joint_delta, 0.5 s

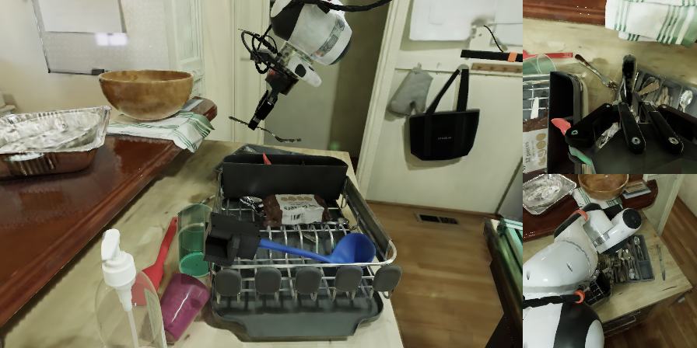R joints 19 35 -36 -99 62 140 104, 745 -114 205, 46 21 -86, 39 -92 -2, 14. Camera 396 604 454, 36 -82 -45, -91 -42 4

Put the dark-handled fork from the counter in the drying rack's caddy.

R428255543257732434167486
